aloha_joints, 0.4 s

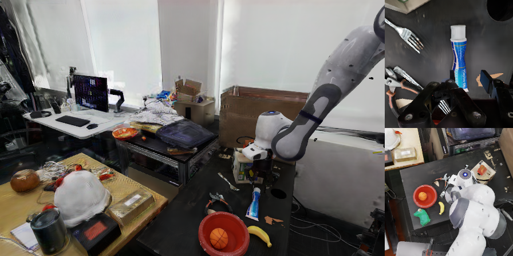R joints -28 53 16 -111 -35 158 -98, 560 -82 95, -1 -1 -100, -93 -37 1, 47. Camera 249 563 653, 70 -60 -38, -65 -76 0
[-0.484, 0.917, 0.274, -1.941, -0.605, 2.765, -1.717, 0.53]

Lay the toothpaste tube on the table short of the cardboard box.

[-0.481, 0.975, 0.275, -1.884, -0.617, 2.768, -1.763, 0.54]
